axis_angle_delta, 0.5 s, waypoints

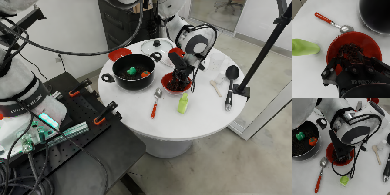R 571 -148 21, -37 21 -91, 49 87 0, 58. Camera 54 -466 614, 45 48 -75, 70 -72 -4

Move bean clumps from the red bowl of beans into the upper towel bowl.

position: 0.1 0.1 0.1; rotation: 0.85 0.26 0.46 0.1; gripper: 3.0
